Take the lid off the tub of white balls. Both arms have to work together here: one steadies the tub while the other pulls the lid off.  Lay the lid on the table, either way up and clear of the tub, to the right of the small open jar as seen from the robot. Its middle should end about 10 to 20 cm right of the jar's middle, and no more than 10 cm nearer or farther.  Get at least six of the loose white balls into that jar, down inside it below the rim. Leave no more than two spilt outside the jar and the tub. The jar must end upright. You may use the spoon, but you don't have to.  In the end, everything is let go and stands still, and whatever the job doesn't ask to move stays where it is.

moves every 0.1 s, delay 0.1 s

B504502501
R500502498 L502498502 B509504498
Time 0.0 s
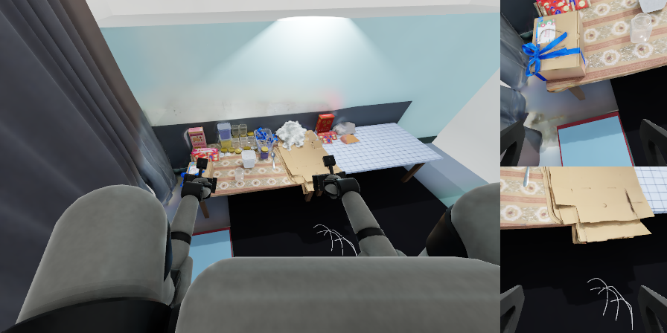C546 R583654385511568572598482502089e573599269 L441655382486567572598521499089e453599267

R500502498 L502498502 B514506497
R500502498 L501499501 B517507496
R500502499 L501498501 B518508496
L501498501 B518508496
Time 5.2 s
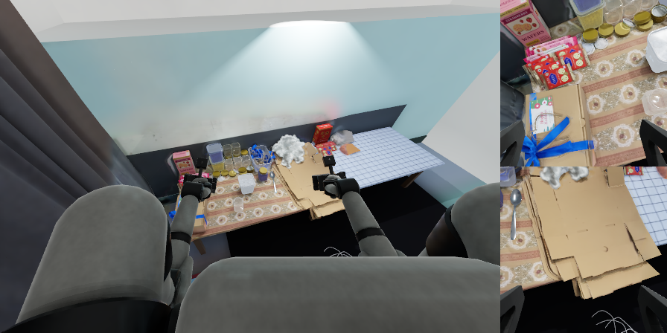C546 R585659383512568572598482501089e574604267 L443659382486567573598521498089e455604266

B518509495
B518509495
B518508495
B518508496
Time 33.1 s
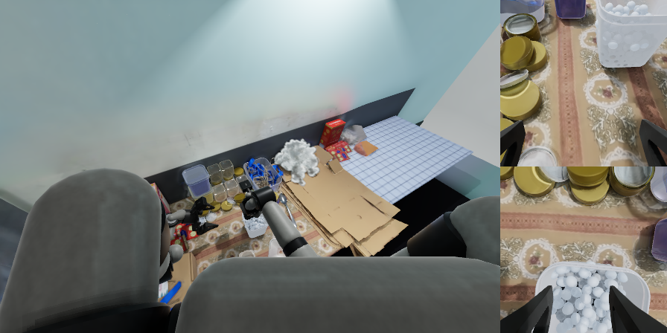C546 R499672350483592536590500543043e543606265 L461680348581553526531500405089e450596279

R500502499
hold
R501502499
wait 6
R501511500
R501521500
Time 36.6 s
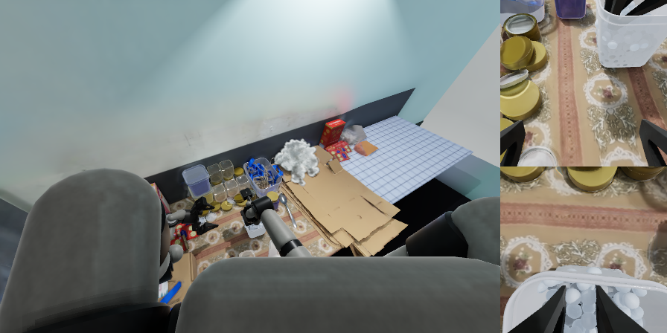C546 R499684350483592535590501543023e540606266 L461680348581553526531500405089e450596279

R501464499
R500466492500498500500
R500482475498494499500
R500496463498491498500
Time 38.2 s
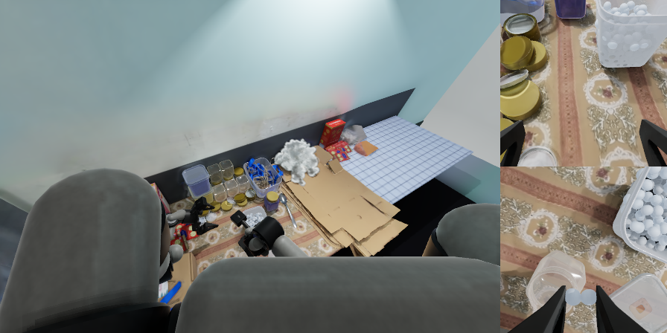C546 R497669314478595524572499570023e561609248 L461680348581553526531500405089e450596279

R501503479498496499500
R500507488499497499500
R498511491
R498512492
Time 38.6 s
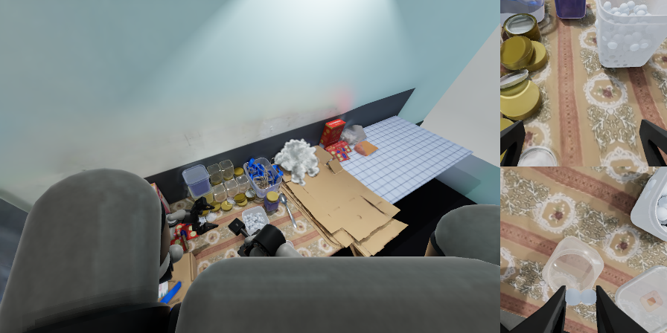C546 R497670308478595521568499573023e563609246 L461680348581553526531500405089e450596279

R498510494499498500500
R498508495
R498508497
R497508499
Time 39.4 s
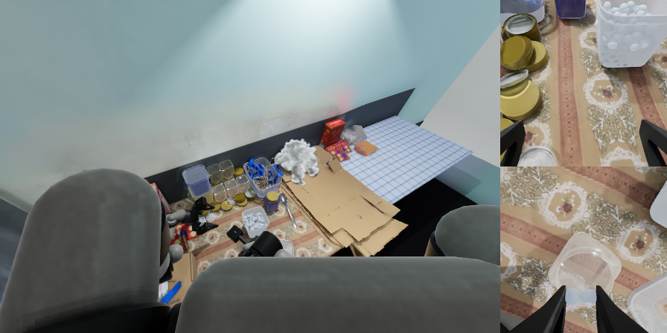C546 R496676305478596519566500575023e563609246 L461680348581553526531500405089e450596279

hold
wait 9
R499507501
R498513503
R499513503
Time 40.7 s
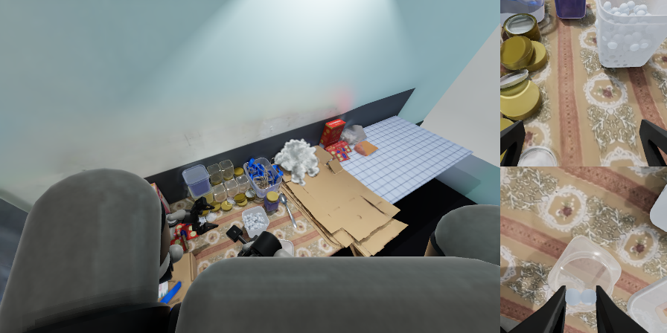C546 R495678305478596519566500575023e563609246 L461680348581553526531500405089e450596279

R499510504
R499505503501500500514
R501502502500500500506
hold
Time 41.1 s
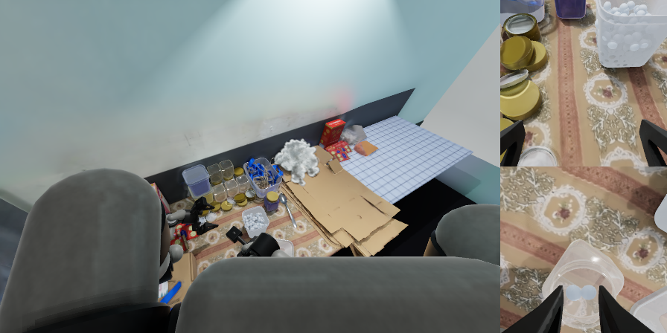C546 R495681306478596519566500575030e561609247 L461680348581553526531500405089e450596279

hold
hold
R501501499
R501501499
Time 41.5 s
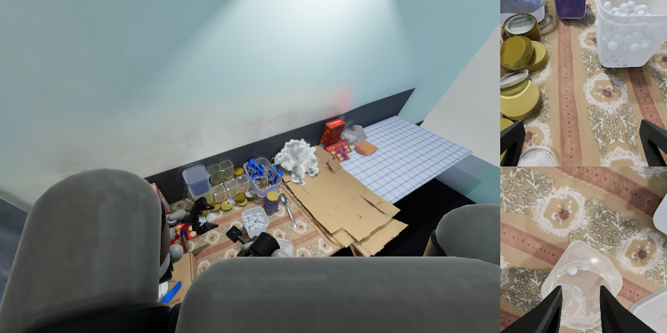C546 R495681307478595520566500575029e562609247 L461680348581553526531500405089e450596279

R503489497
R505476496
R504471505500503500514
R503476511499505499514
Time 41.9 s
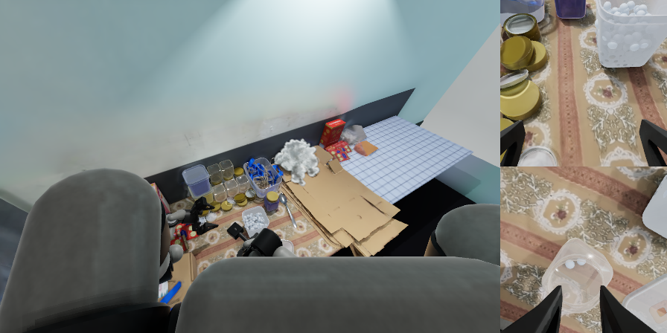C546 R496674307478595520567500574031e562609247 L461680348581553526531500405089e450596279

R503486526499508499509
R500492537500510500500
R500497539500510499500
R500499534498510499500
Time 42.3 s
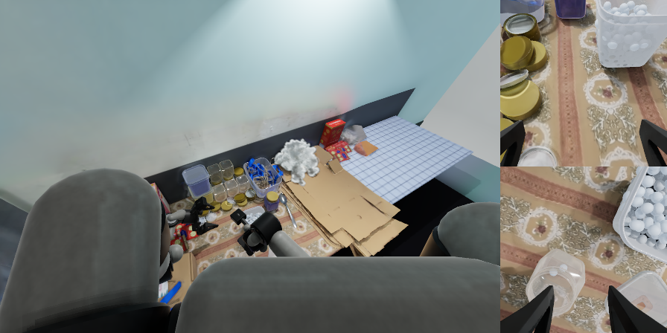C546 R498670317481596521575500567042e557609251 L461680348581553526531500405089e450596279

R501499537499511499500
R501497540500511499500
R499497537500510499500
R500498533500509499500
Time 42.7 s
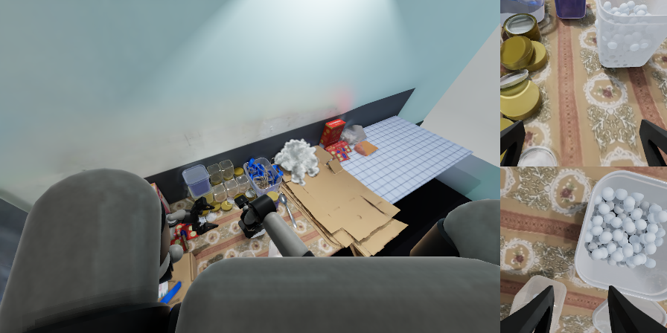C546 R499670331486597520584501555042e548608259 L461680348581553526531500405089e450596279

R500498528500507499500
R499498522500505499500
R500500517500504499500
R500503514501504499500
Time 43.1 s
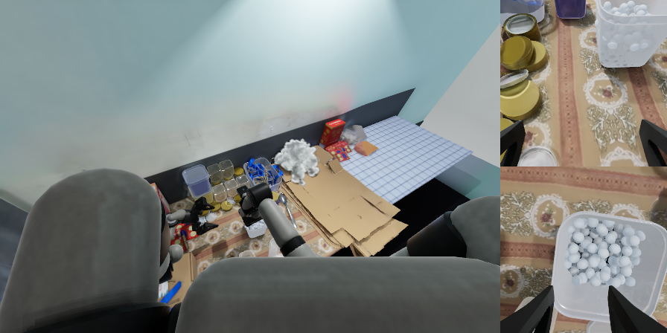C546 R499670340488597520588501547042e542606265 L461680348581553526531500405089e450596279

R501505511501503499500
R500504509
R501503509500502500500
R500501507
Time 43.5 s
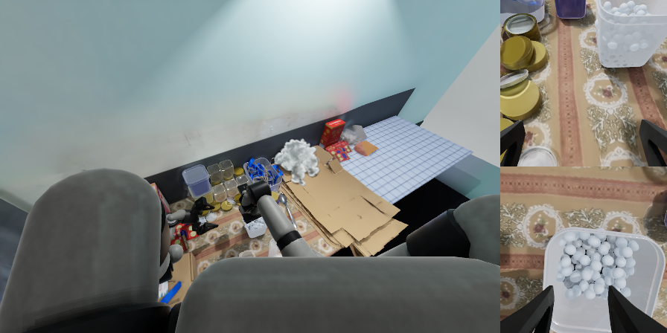C546 R500672344489597520590501544042e539605268 L461680348581553526531500405089e450596279

R499502504
R499505502
R501507502
R501504502
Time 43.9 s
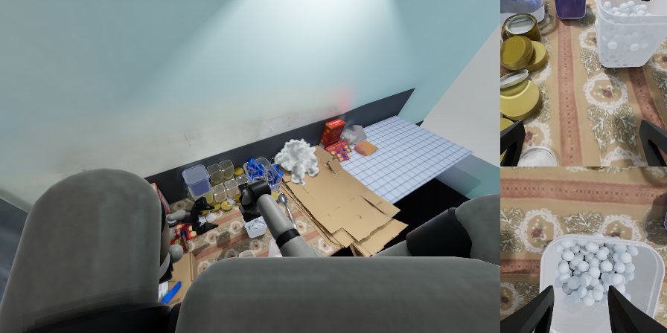C546 R500673345489597520590501543042e539604269 L461680348581553526531500405089e450596279

R500501502
R499499502
R500500502
hold
R500500501501500499495
R500500501501500499495
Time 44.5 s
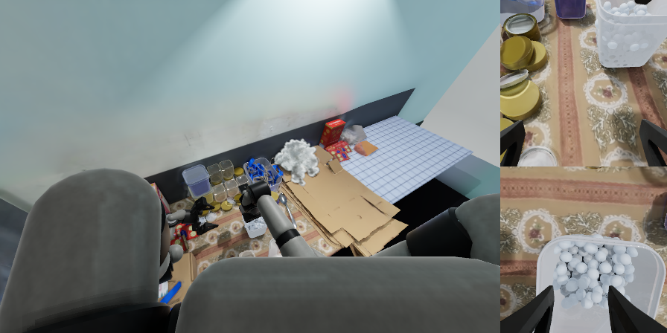C546 R500674345490597520590501543041e538604269 L461680348581553526531500405089e450596279

R499500501501500500495
R500501500500500500495
R500501499500500500495
R500501499500500500495
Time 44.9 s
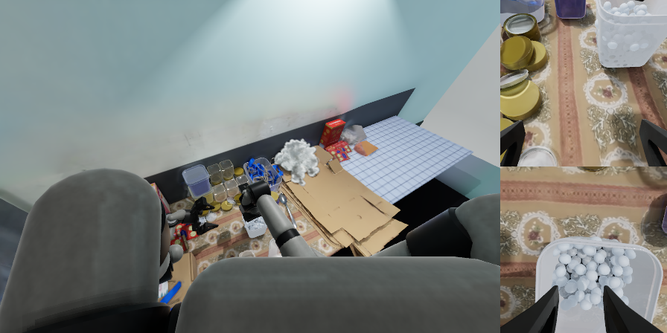C546 R500674346490597521590500543033e538604269 L461680348581553526531500405089e450596279

R500501499500500500495
R501501500500500499495
R501501500500500499495
R500501500500500500495
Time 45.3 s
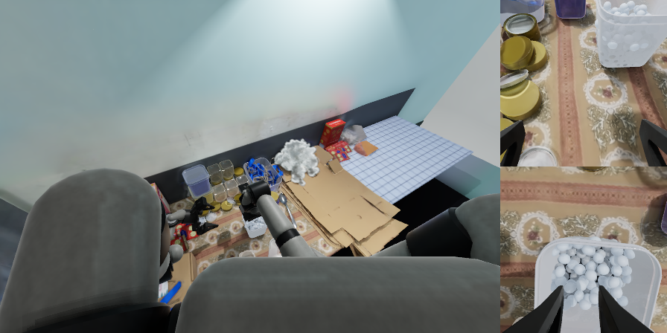C546 R500674346490597521590500543025e538604269 L461680348581553526531500405089e450596279

R499501500500500500495
hold
hold
hold
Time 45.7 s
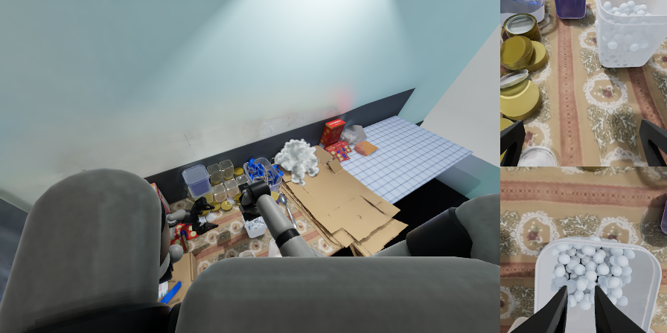C546 R500674346490597521590500543021e538604270 L461680348581553526531500405089e450596279

hold
R500501495498496499500
R499501491495493498500
R499506489494491497500
R500511490495491497500
R500520492496494498500
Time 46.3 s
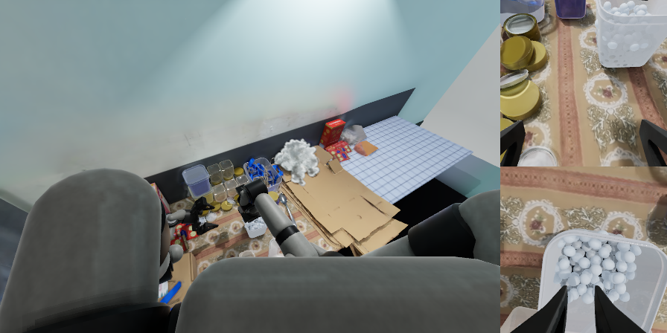C546 R499675343492598516586499550021e540603272 L461680348581553526531500405089e450596279

R501527496498498500500
R500522499
R498513501
R497507502
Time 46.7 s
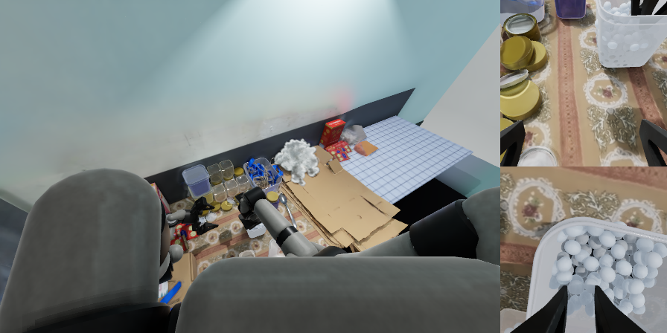C546 R500683341493599513584499554021e540602274 L461680348581553526531500405089e450596279

R500506500
R501504499499500500495
R501504498499500500495
R501504497499500500495
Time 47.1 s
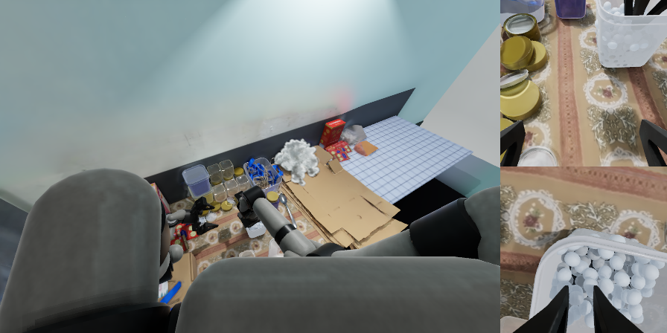C546 R499683343493599514584498554016e539601276 L461680348581553526531500405089e450596279

R501505496499500501495
R501505496499500501495
R500504496499500501495
R501504496499500500495
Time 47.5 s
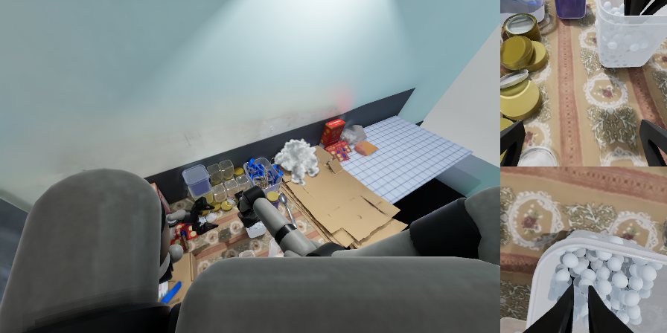C546 R499683343493599515584498554010e539601276 L461680348581553526531500405089e450596279

R501504496499500500495
R501504496
R500504496
R500504496
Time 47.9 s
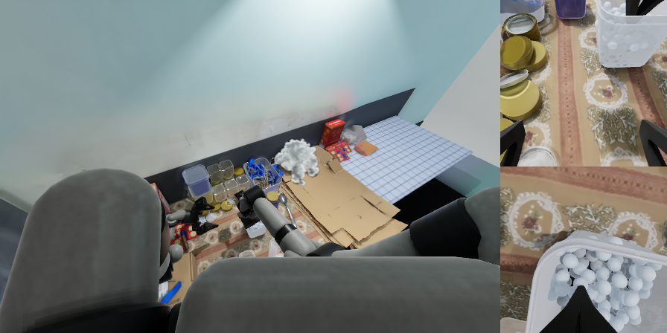C546 R499683343493599515584498554000e540601275 L461680348581553526531500405089e450596279

R500504496
R500504495
R500490495
R500475495
R499465494500499501500
R498462494501498502500
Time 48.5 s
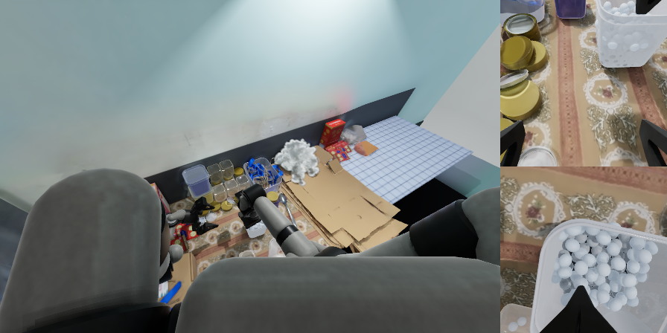C546 R500678341494599513584498554000e541602273 L461680348581553526531500405089e450596279

R498478478502495502500
R499494465502493503500
R500504459501492502500
R503505460501493502500
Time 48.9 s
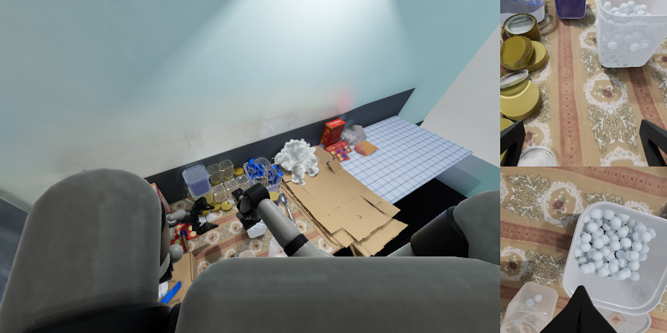C546 R498669334489598517580499560000e547606266 L461680348581553526531500405089e450596279

R500500462503492503500
R499500461503492503500
R499502472502494502500
R499501475502495502500
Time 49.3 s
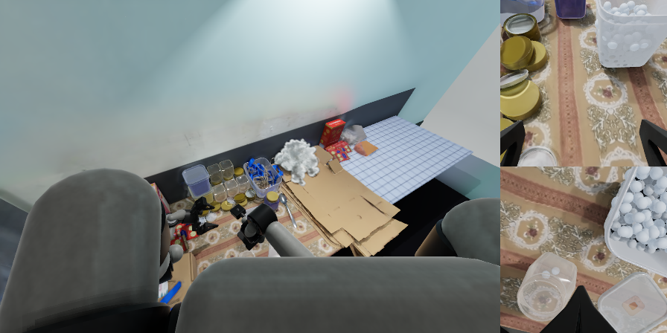C546 R498670318484597517574500567000e556609255 L461680348581553526531500405089e450596279

R498498477503494503500
R498499475503494502500
R501501481502496501500
R499504489502498501500
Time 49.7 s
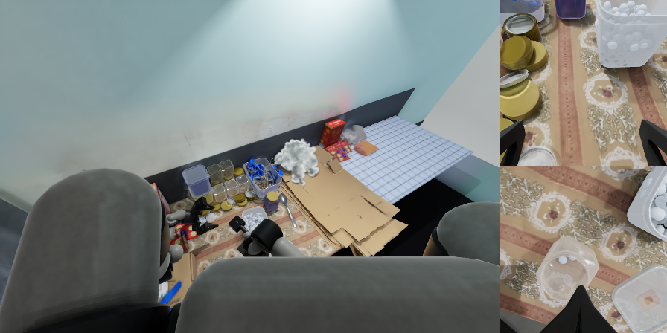C546 R498670309480596518569500573000e562609249 L461680348581553526531500405089e450596279

R497506495502498501500
R497508495
R498508495
R499506498502499500500
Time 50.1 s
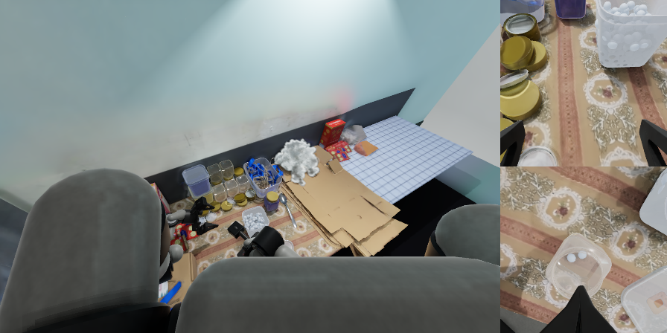C546 R497673306478596519567501574000e563609246 L461680348581553526531500405089e450596279

R499505501
R499506502
R498507502
R498503503
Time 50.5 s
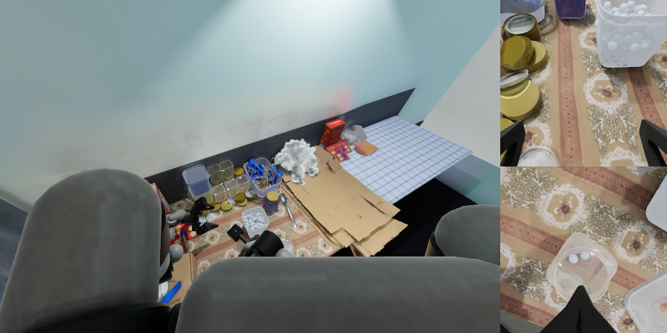C546 R496676305478596519566500575000e563609246 L461680348581553526531500405089e450596279

R498500504
R498497505
R498498504
R499498504
R499498504
R499498504
R499498503
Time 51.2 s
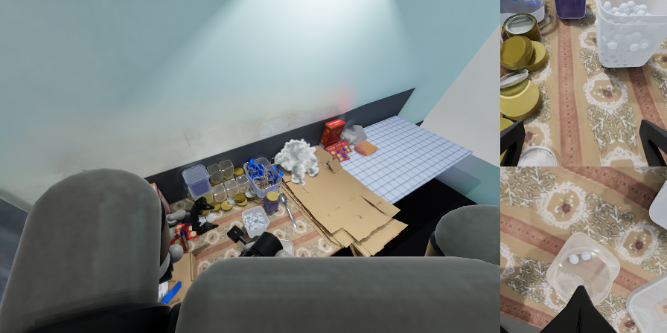C546 R496677305478596520566500575000e563609246 L461680348581553526531500405089e450596279

R500499502
hold
hold
R501491502500500500540
R501482503499501500540
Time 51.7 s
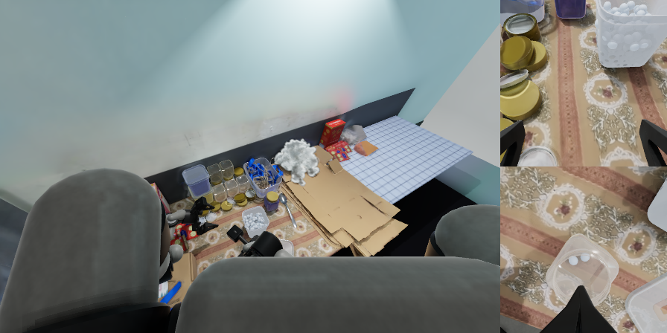C546 R496676306478596520566500575005e563609246 L461680348581553526531500405089e450596279

R501483516499504500530
R501490527499506499510
R502494537499509499500
R502497538498509500500
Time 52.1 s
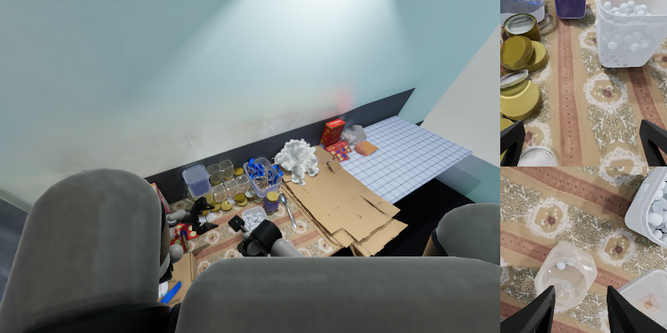C546 R497671313481596521571499570040e560609249 L461680348581553526531500405089e450596279

R499498534498508500500
R499498534498508500500
R499497535498509500500
R501497535498509500500
